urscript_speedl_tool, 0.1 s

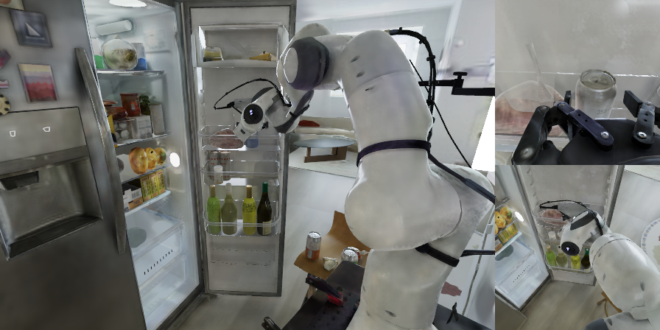R 23 204 1176, 0 29 96, 100 -1 0, 83. Camera 1384, 0 32 95, 100 0 0

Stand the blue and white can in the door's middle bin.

speedl(in_tool([0.008, 0.000, 0.031, 0.00, 0.00, 0.00]), a=5)
rq_move(14)
